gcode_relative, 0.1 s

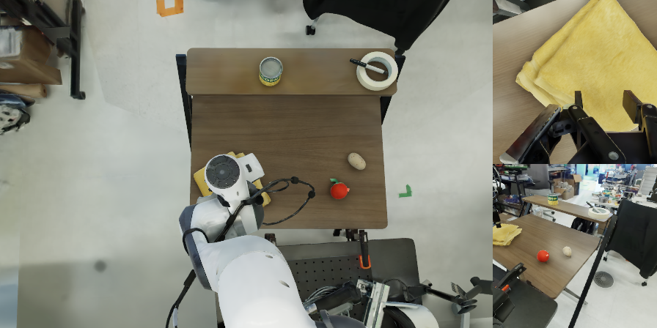R 513 263 75, 0 -1 -100, 32 95 -1, 52. Camera 419 225 1095, 16 -1 -99, -2 -100 0

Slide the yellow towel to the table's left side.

G91 G1 X0.2 Y-0.1 Z-3.7 A0.1 B0.1 C-0.3 S52.1
